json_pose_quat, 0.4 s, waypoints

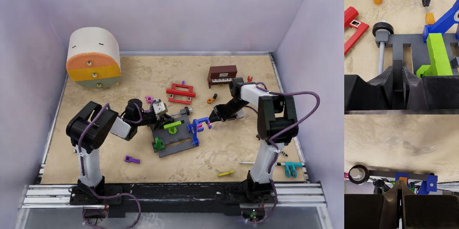R 314 -166 43, -9 47 -88, -94 -33 -8, 0. L 325 15 46, 28 -92 -26, -96 -29 1, 14. Camera -162 13 966, 49 -1 -87, -1 -100 0
{"right": {"position": [0.314, -0.166, 0.043], "rotation": [0.174, -0.797, 0.552, 0.175], "gripper": 0.000}, "left": {"position": [0.325, 0.015, 0.046], "rotation": [0.366, 0.639, -0.469, 0.487], "gripper": 0.014}}

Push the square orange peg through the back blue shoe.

{"right": {"position": [0.308, -0.155, 0.036], "rotation": [0.184, -0.797, 0.542, 0.193]}, "left": {"gripper": 0.000}}
